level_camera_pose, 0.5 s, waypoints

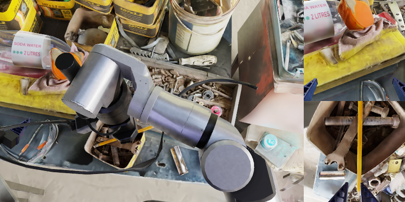R -51 782 214, 10 99 -7, -21 9 97, 19. L -365 775 259, 41 58 70, 86 1 -52, 103. Camera 949, 0 94 35, 100 0 0
R487696304510599493479509597019 L409694315541558570586501448103

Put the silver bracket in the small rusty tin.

R501689302509599492489509599020
